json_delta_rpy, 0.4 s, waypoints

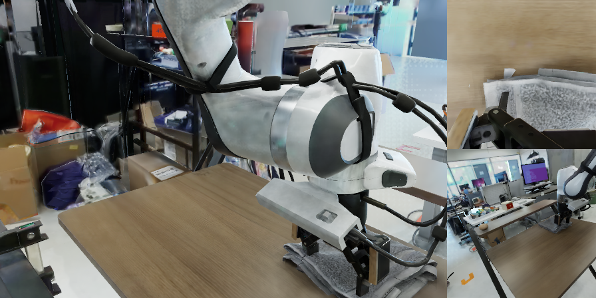R 695 -113 9, 9 0 -100, 0 100 0, 85. Camera 252 -398 395, 59 73 -34, 78 -62 0

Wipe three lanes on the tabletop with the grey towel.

{"arm": {"position": {"x": -2.7, "y": 6.4, "z": 50.1}, "rotation": {"roll": -0.1, "pitch": 0.0, "yaw": 0.1}, "grip": 0.95}}
